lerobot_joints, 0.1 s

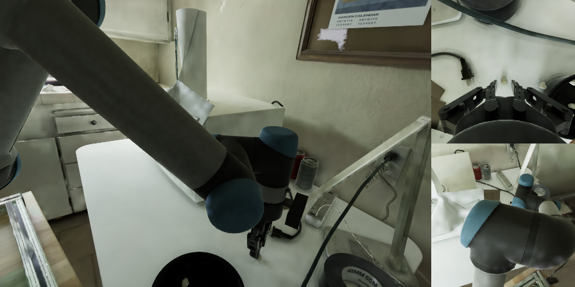R joints -216 -54 96 -132 -90 32, 595 -271 43, 0 0 -100, -93 -36 0, 36. Camera 251 -500 471, 58 72 -38, 80 -60 7
{"j1.pos": -216.2, "j2.pos": -54.5, "j3.pos": 96.1, "j4.pos": -131.7, "j5.pos": -90.1, "j6.pos": 32.5, "grip.pos": 43}

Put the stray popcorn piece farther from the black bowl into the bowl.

{"j1.pos": -216.2, "j2.pos": -53.4, "j3.pos": 96.3, "j4.pos": -133.0, "j5.pos": -90.1, "j6.pos": 32.5, "grip.pos": 43}
